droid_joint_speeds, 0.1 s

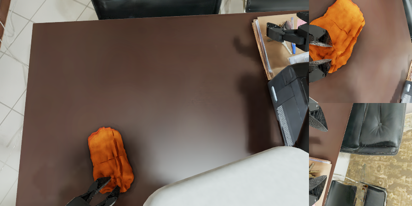R joints -21 -9 -12 -112 34 65 59, 595 -337 205, 79 20 -58, 27 -96 4, 92. L joints 74 56 2 -131 19 -2 2, 159 190 30, 57 -53 -63, -67 -74 1, 25. Camera 154 64 852, 30 -2 -95, -6 -100 0

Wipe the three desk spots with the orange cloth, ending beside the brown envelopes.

[0.00, 0.00, 0.00, 0.00, 0.00, 0.00, 0.00, 0.00, 0.42, -0.03, 0.48, 0.18, 0.13, -0.28, -0.17, 1.00]
